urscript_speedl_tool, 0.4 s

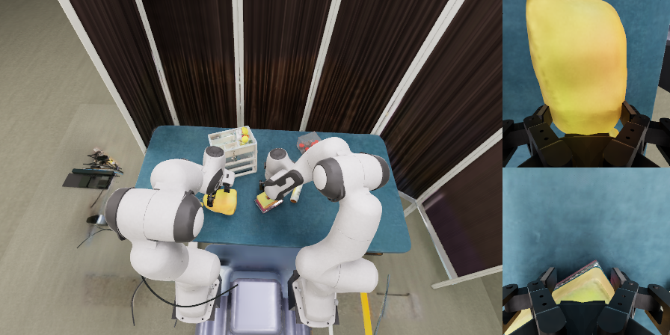R 117 1226 638, 0 100 -2, 100 0 0, 65. L -172 1129 555, -13 99 -10, -9 -11 -99, 76. Camera 1241, 1 84 54, 100 -1 0

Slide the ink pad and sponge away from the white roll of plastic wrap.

speedl(in_tool([-0.028, -0.013, 0.000, 0.00, 0.00, 0.00]), a=5) # right
rq_move(60) # right
speedl(in_tool([0.000, 0.000, 0.000, 0.00, 0.00, 0.00]), a=5) # left
rq_move(141) # left
